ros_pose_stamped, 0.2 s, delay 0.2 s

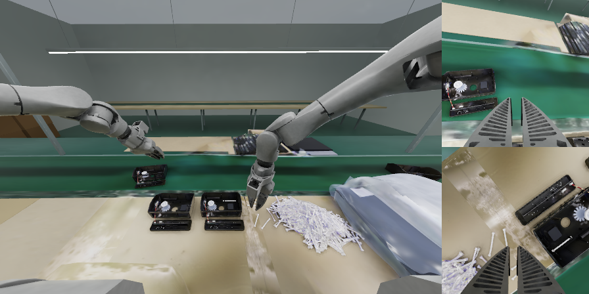R 267 -129 90, 3 3 -100, 59 80 4, 14. L 477 355 227, 57 -16 -81, -3 -98 17, 19. Base. Camera -121 25 595, 89 0 -46, -1 -100 0
right_pose: {position: {x: 0.2671, y: -0.1288, z: 0.0904}, orientation: {x: 0.313, y: 0.950, z: 0.016, w: 0.008}}
right_gripper: {position: 0.0143}
left_pose: {position: {x: 0.4767, y: 0.3550, z: 0.2265}, orientation: {x: 0.950, y: 0.011, z: 0.300, w: 0.087}}
left_gripper: {position: 0.0189}
base: {forward: 0.0000, left: 0.0000, turn_left: 0.000}

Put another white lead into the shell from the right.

right_pose: {position: {x: 0.2606, y: -0.1434, z: 0.0651}, orientation: {x: 0.260, y: 0.966, z: 0.006, w: 0.001}}
right_gripper: {position: 0.0153}
left_pose: {position: {x: 0.4766, y: 0.3547, z: 0.2266}, orientation: {x: 0.950, y: 0.011, z: 0.299, w: 0.087}}
left_gripper: {position: 0.0204}
